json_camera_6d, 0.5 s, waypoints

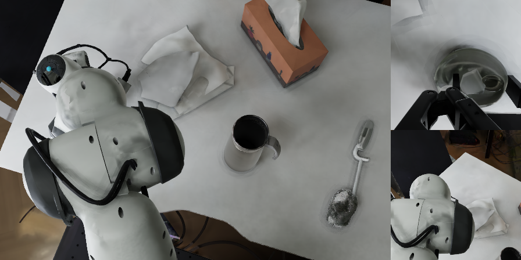R -262 -81 1261, 11 12 99, -57 82 -4, 58. Camera 1208, 0 -28 -96
{"arm": {"position": [-0.262, -0.081, 1.261], "rotation": [0.817, 0.554, -0.161, -0.566, 0.823, -0.039], "gripper": 0.058}}

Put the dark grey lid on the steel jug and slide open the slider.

{"arm": {"position": [-0.264, -0.078, 1.258], "rotation": [0.817, 0.553, -0.163, -0.565, 0.824, -0.038], "gripper": 0.011}}
